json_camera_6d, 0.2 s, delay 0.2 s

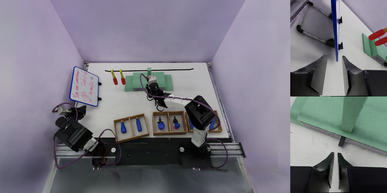R 32 -44 1031, -30 -43 85, 94 -30 18, 6. L -430 75 951, -4 -78 62, 75 -44 -50, 30. Camera 950, -1 -52 -86
{"right": {"position": [0.032, -0.044, 1.031], "rotation": [-0.177, -0.852, -0.493, 0.937, -0.299, 0.181], "gripper": 0.006}, "left": {"position": [-0.430, 0.075, 0.951], "rotation": [-0.662, -0.447, -0.602, 0.749, -0.438, -0.498], "gripper": 0.030}}

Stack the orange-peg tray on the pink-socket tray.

{"right": {"position": [0.013, 0.019, 0.985], "rotation": [-0.230, -0.949, -0.217, 0.948, -0.269, 0.170], "gripper": 0.011}, "left": {"position": [-0.430, 0.075, 0.951], "rotation": [-0.662, -0.447, -0.602, 0.749, -0.438, -0.498], "gripper": 0.030}}
